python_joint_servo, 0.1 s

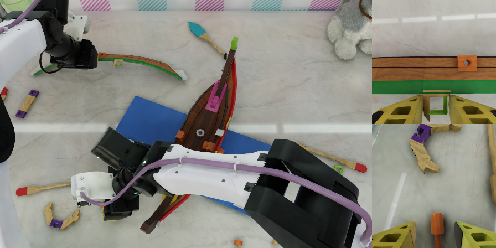R joints 63 129 88 -19 -25 -34, 179 194 25, -16 60 -79, 97 24 -2, 35. L joints -2 128 103 -40 4 1, 531 284 63, 40 -7 -91, -7 -100 4, 23. Camera 12 2 714, 46 3 -89, 1 -100 -2
right.servo_j([1.100, 2.251, 1.543, -0.337, -0.430, -0.588])
right.gripper.move(0.035)
left.servo_j([-0.028, 2.240, 1.802, -0.705, 0.065, 0.026])
left.gripper.move(0.023)

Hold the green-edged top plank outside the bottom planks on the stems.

right.servo_j([1.047, 2.009, 1.457, -0.328, -0.378, -0.501])
right.gripper.move(0.036)
left.servo_j([-0.062, 2.115, 1.839, -0.926, 0.220, -0.243])
left.gripper.move(0.000)
